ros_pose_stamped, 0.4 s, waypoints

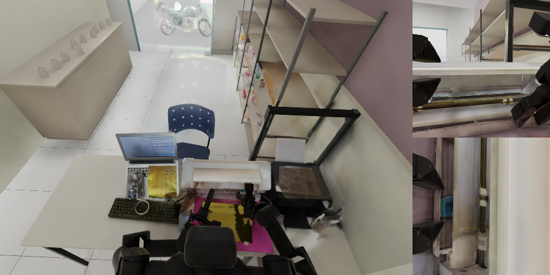R 529 -243 109, 70 2 -72, 3 -100 0, 50. L 471 -30 230, 95 -31 -1, -2 0 -100, 25. Camera -83 18 1293, 69 0 -73, 3 -100 3
right_pose: {position: {x: 0.5290, y: -0.2433, z: 0.1091}, orientation: {x: -0.927, y: -0.012, z: -0.376, w: 0.007}}
right_gripper: {position: 0.0501}
left_pose: {position: {x: 0.4713, y: -0.0299, z: 0.2295}, orientation: {x: -0.418, y: 0.576, z: -0.570, w: 0.410}}
left_gripper: {position: 0.0247}

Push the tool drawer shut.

right_pose: {position: {x: 0.5377, y: -0.2434, z: 0.1149}, orientation: {x: -0.926, y: -0.012, z: -0.376, w: 0.006}}
right_gripper: {position: 0.0497}
left_pose: {position: {x: 0.4714, y: -0.0309, z: 0.2291}, orientation: {x: -0.419, y: 0.577, z: -0.569, w: 0.410}}
left_gripper: {position: 0.0259}
